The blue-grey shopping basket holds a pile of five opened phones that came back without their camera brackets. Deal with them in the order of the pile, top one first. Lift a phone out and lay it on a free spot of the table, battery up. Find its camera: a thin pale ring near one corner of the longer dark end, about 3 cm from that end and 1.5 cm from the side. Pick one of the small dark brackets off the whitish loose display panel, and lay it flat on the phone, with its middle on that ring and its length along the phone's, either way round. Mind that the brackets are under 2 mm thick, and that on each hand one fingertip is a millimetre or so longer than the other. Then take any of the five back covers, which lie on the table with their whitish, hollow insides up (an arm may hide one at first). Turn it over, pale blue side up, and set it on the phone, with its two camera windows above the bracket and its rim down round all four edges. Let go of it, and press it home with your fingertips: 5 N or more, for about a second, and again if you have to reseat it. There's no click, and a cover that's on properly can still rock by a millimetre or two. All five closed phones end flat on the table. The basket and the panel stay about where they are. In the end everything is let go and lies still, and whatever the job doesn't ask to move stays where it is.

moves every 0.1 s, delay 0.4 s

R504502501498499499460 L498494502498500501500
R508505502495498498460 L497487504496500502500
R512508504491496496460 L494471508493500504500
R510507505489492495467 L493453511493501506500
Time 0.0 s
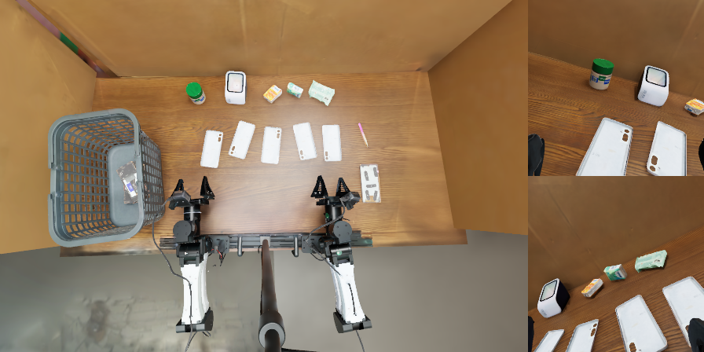C581 R561705280498502600588548501095 L436707279493507599597476509095

R506499505491489495479 L494450512494501507500
R503493505492486494494 L494451513493502508500
R504491507493484493500 L493452513492502508500
R507491508493484492500 L492448514492502509500
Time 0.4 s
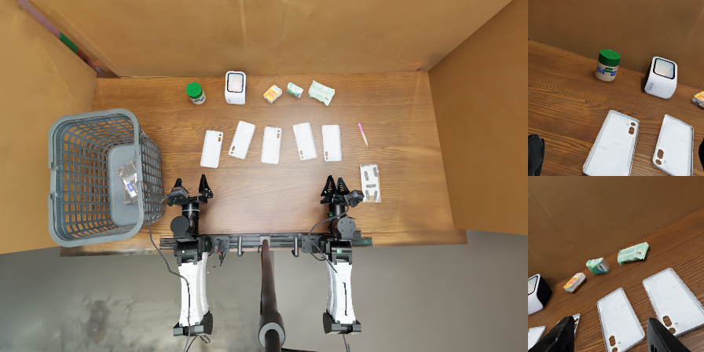C581 R568712281503512599588546491037 L434705281490517598597478513095

R500487507498486493500 L495460510497502507500
R503487508497486492500 L491460509496501507500
R511490510494487491500 L485461508491500506500
R515493510493489490500 L485458510492500506500
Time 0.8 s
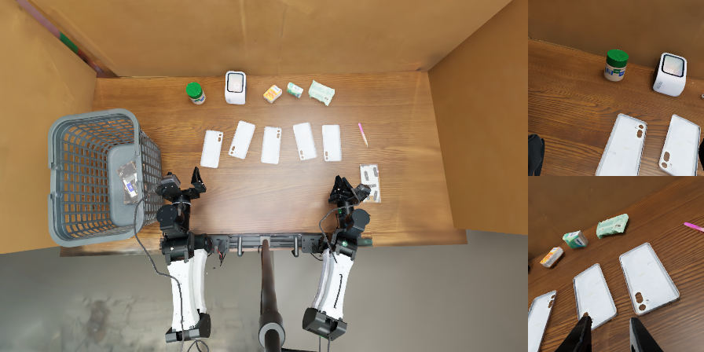C581 R574718282499531595589544487024 L431692285489530595597485517095

R517495511492487489500 L479460509493500506500
R522497512491486488500 L472466505490499505500
R520491513495488488500 L476471505493499504500
R520494513495488487500 L475476503494499503500
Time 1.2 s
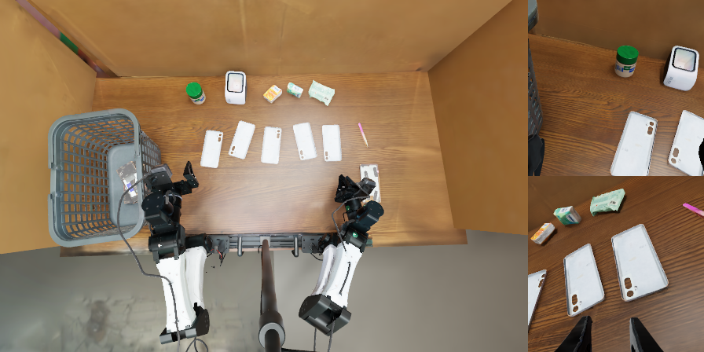C581 R578721283492543590591540489024 L427683287485541590598492520095

R522495513494488487500 L470485499491498501500
R525496513494490488500 L468484499492497502500
R527498513493491487500 L466486499493497502500
R529499512492491487500 L464489497492497501500
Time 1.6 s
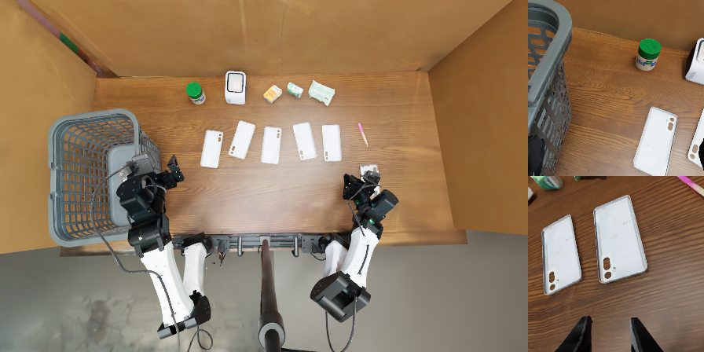C581 R584726284485559579593535491024 L418677289480553582597497526095

R531501513491491487500 L462490496492496500500
R532503512490492487500 L461491497492496500500
R533504512490492487500 L460492497491496501500
R533504512490492488500 L460492496491496501500
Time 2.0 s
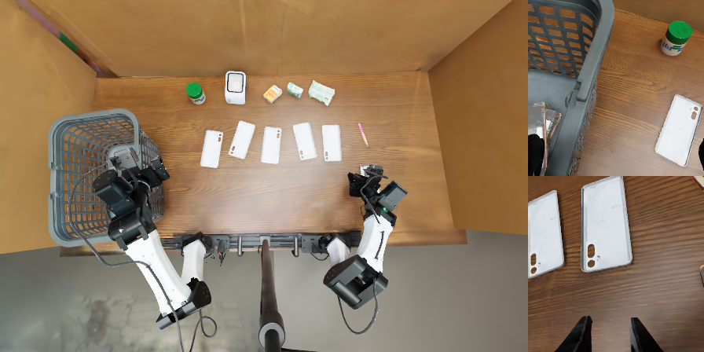C581 R590729286481570569595530496024 L406676287475565572594499534095

R534505512489492488500 L458493496491495501500
R534506512488492488500 L456494495490494501500
R534506511489492488500 L457495495490494502500
R535508511487492488500 L456501494488494501500
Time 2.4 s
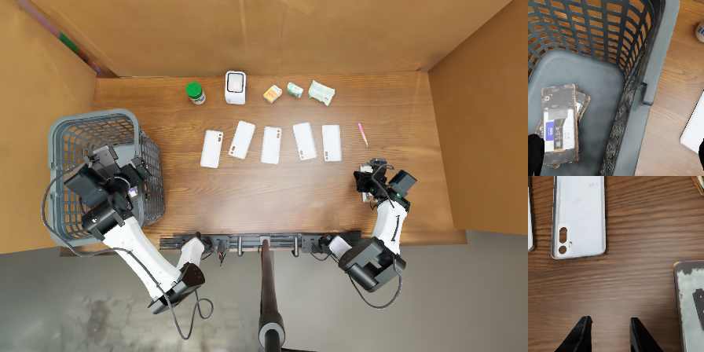C581 R597733288481581556597523499024 L393677285472575559591501542095

R536509512485491488500 L456506492487493500500
R532507511488492489500 L463506494490495501500
R533506512488491489500 L468514494490496500500
R533506512485490489500 L471519494489496498500
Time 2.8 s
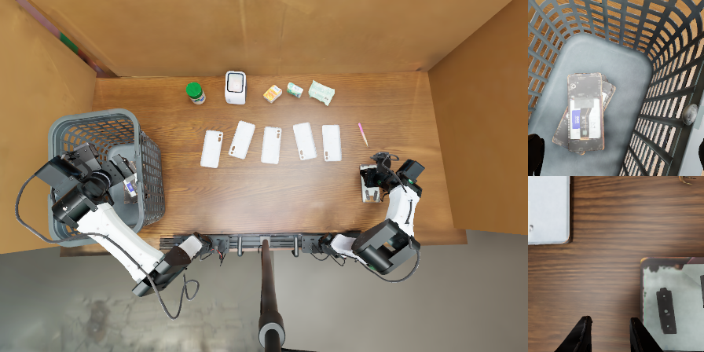C581 R605737290483590540598517503024 L380678284471584547588504548095

R529505513489492490500 L476516495491497499500
R529505512488492489500 L479523496491497497500
R529503510487492490500 L484527496491498496500
R529503512488492490500 L485527497492499496500
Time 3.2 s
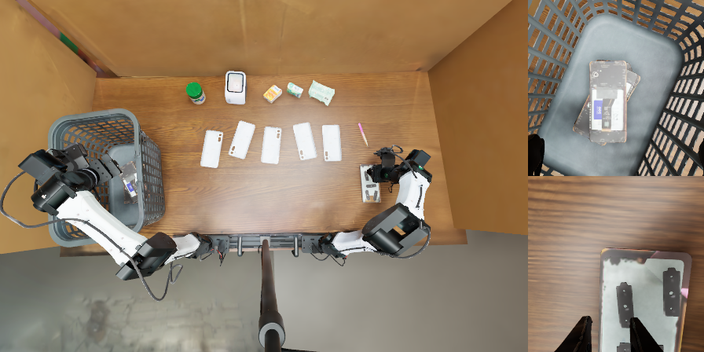C581 R614741291487596523599512508024 L370684282472590534585507552095

R521502509492494492500 L489533497492499495500
R513499506497495494500 L492537497492500494500
R508497506499497496500 L495544497491500492500
R506497506500497497500 L495535497493500494500
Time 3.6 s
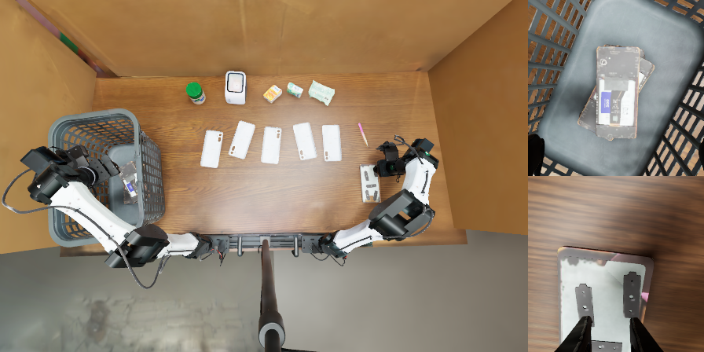C581 R622744294492599507599507513024 L365693281477595523584507554095

R505497507501498498500 L496536497493500494500
R504498507 L496538497494500494500
R502499505 L496544497493500492500
R501499503 L497538497493500493500
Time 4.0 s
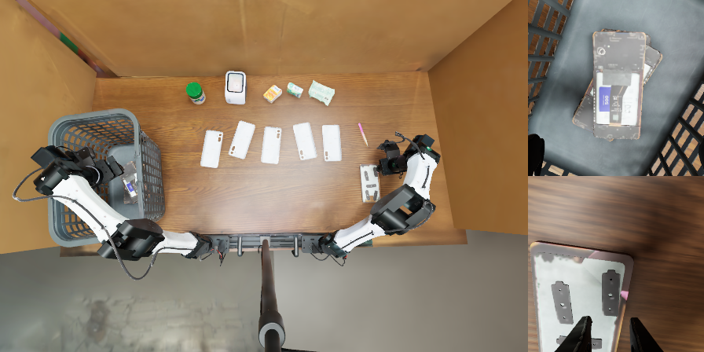C581 R626745294496600501599504516024 L363704281485598515584505554095

L497532497494500494500
L497526497495500496500
L497525497496500496500
L497525497496500496500
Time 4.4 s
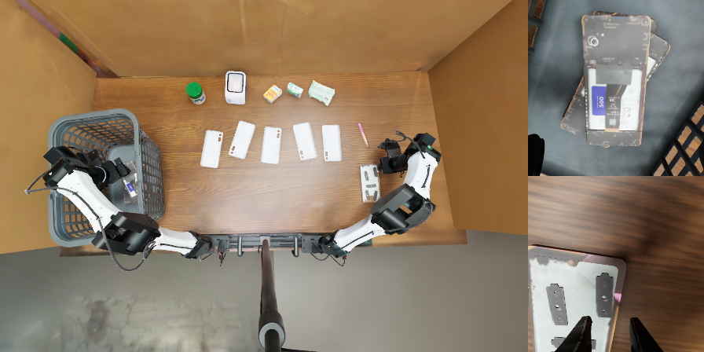C581 R626744295497600502598502517024 L363715281492599509584502554095

L497522497496500496500
L498519497497500497500
L497516497497500497500
L497515497497500498500
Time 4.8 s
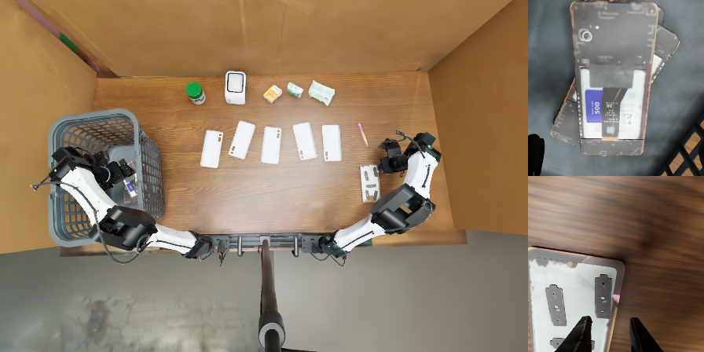C581 R627744295498600502598502518024 L363722281497600505584500554095

L497516497497500498500
L497515497497500498500
L497512497
L497510497
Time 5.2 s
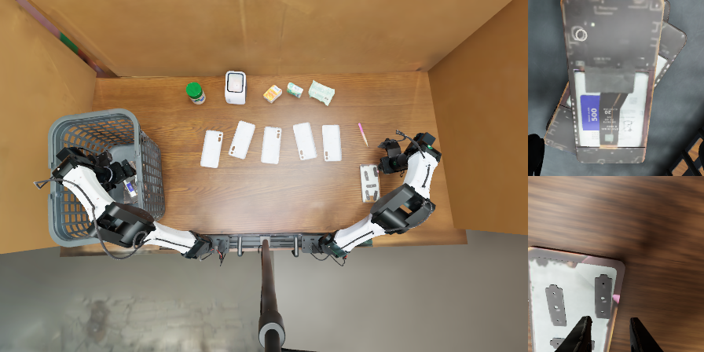C581 R627744295498600502598502518024 L363727281500600502584499554095

L497508498
L497507498
L497506498
L498503498
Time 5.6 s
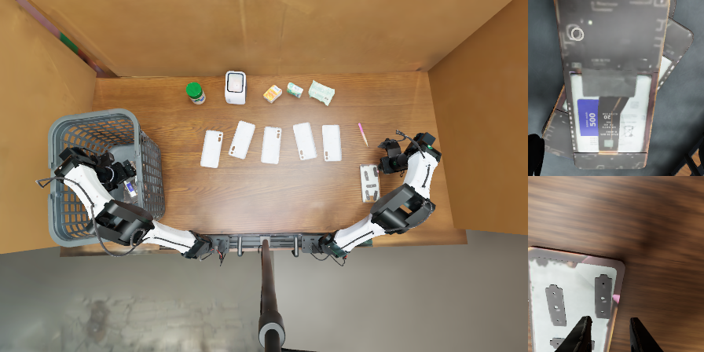C581 R627744295498600502598502518024 L363729281501600500584499554095

hold
hold
hold
hold
